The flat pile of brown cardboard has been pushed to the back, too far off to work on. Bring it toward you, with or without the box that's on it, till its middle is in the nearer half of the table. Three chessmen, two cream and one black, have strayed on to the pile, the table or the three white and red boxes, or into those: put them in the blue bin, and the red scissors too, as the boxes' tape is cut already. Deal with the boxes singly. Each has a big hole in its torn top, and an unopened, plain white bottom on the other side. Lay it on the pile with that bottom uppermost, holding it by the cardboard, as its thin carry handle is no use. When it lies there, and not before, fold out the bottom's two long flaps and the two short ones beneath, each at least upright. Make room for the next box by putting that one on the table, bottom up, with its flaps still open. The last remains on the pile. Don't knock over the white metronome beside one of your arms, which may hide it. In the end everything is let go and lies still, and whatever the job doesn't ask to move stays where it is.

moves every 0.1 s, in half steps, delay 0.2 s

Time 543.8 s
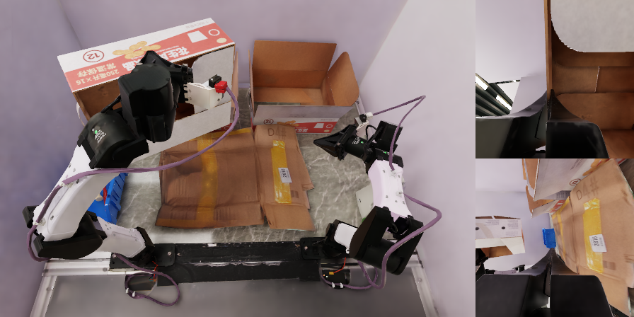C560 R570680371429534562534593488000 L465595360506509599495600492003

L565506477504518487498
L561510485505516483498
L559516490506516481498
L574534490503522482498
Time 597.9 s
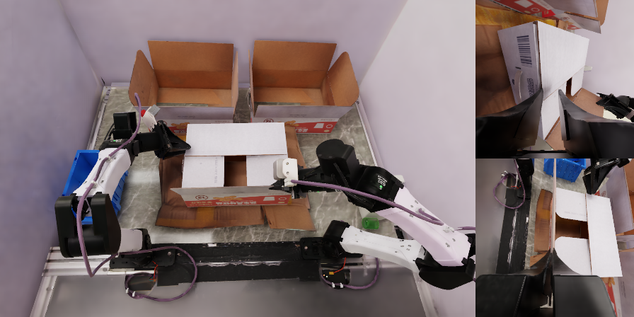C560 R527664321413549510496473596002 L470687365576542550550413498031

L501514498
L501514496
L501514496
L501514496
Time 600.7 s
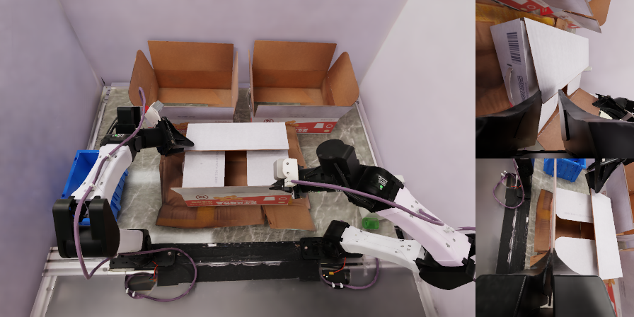C560 R527664321413549510496473596002 L473682364575546548552415500030

hold
hold
hold
hold
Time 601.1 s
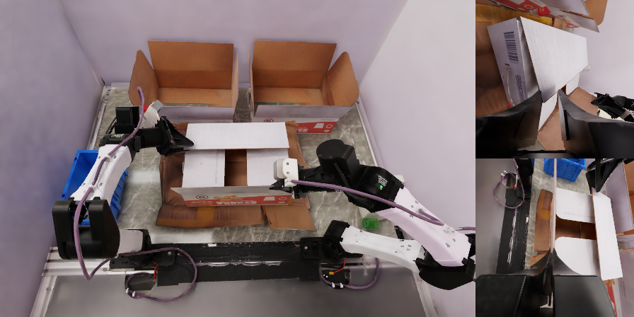C560 R527664321413549510496473596002 L473681364576544548551414499030

L498512501505494485510
L495522503507490469510
L512524503507490456518
L530520505502494451511
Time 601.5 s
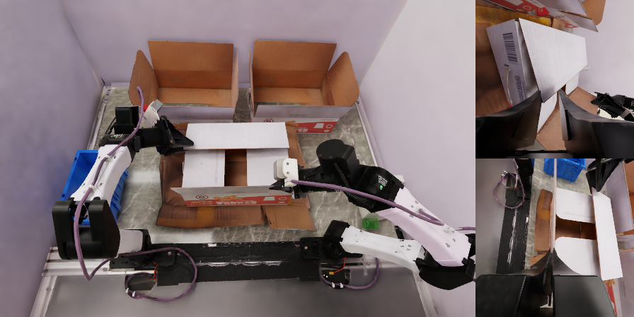C560 R527664321413549510496473596002 L473681364576541549549413497036

L529480515504492464508
L517452520506486479500
L509436519505484491500
L503430518503480497500
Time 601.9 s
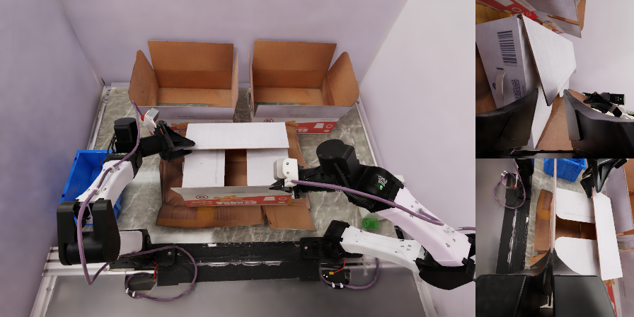C560 R527664321413549510496473596002 L474682365580525554531405497050

L501418534503476497533
L502416544500472494533
L503420561497470489524
L500422577496468486500
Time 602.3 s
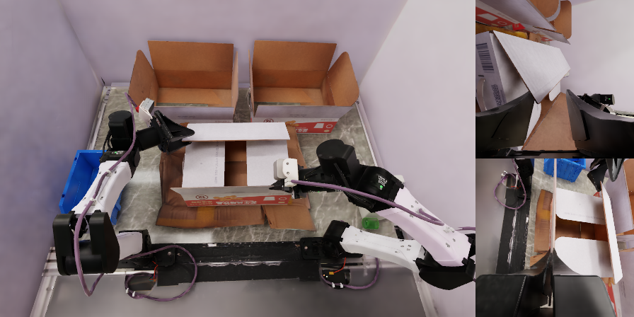C560 R527664321413548510496473596002 L475669366578518560528404492070

L499438589495472488500
L496458597494476492500
L496480591493480496500
L497496568494484498500
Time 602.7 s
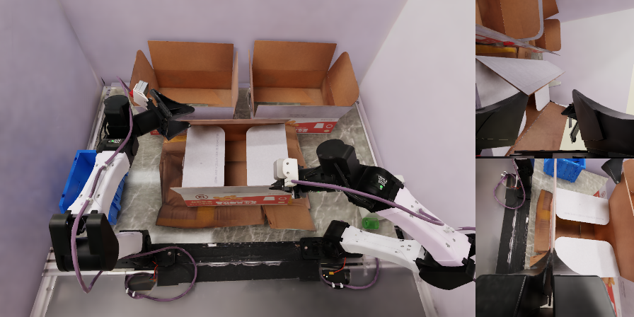C560 R527664321413548510496473596002 L475655375573514567524403493083

L500504558494486498500
L501510552494488498500
L501512554494490498500
L501512552496490499500
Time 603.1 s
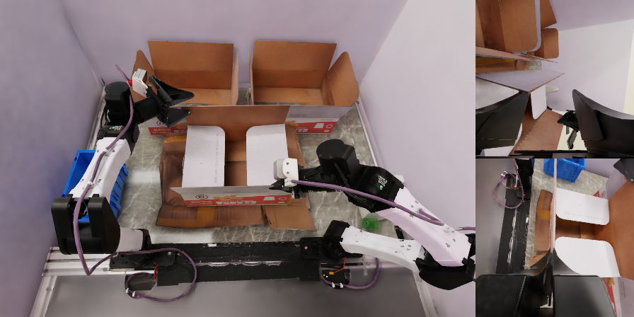C560 R527664321413548510496473596002 L474652383571513569524403494083

L502510544498490499500
L501510540498490499500
L501508540498490499500
L502510542498490499500
